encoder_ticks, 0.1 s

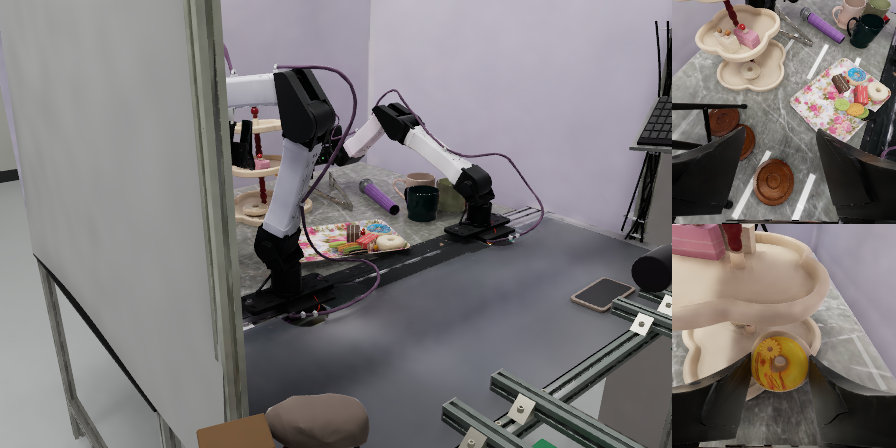R joints 7 154 111 37 -78 -6, 565 -71 84, 9 100 -2, 100 -9 1, 66. L joints 26 72 65 -76 70 83, 250 270 247, 45 -83 -34, -88 -47 0, 85. Camera -881 879 583, 73 -58 -36, -62 -78 0
2130,3805,3313,2464,1159,1981,66,2341,2871,2784,1181,2843,2992,85

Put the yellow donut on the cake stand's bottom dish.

2177,3864,3375,2497,1209,2027,59,2341,2871,2784,1181,2843,2992,86
